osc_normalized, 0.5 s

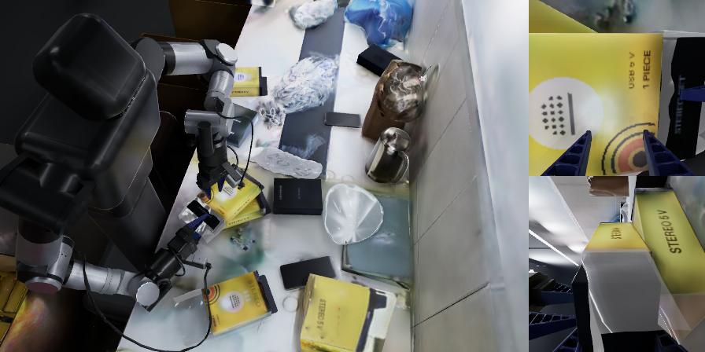R 195 9 84, 49 87 0, 0 -1 -100, 50. L 205 86 129, 5 -26 -97, -47 -86 20, 45. Camera 491 -474 1159, -11 54 -84, 98 21 0

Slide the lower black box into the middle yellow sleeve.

[0.000, 0.005, -0.002, 0.004, -0.014, 0.002, 0.17, 0.000, 0.000, 0.000, 0.000, 0.000, 0.000, 0.12]
